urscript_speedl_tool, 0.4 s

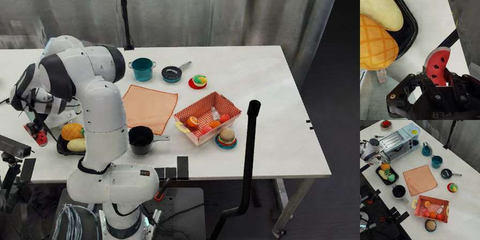R -595 1056 825, -40 90 -18, -54 -39 -75, 42. Camera 1157, 0 76 65, 100 0 0

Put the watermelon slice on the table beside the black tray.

speedl(in_tool([-0.009, -0.004, 0.074, 0.00, 0.00, 0.00]), a=5)
rq_move(247)
